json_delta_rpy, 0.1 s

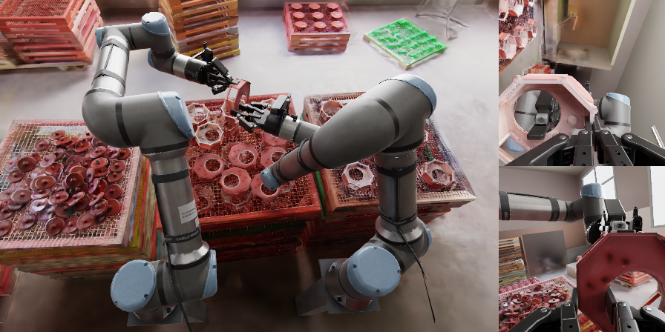R 523 31 281, 48 88 0, 87 -47 -13, 34. L 580 31 344, -47 -88 1, 12 -5 99, 5. Camera -123 26 954, 53 -3 -85, -6 -100 0

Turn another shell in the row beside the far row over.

{"right": {"position": {"x": -2.3, "y": -5.2, "z": -0.2}, "grip": 0.63}, "left": {"grip": 0.00}}
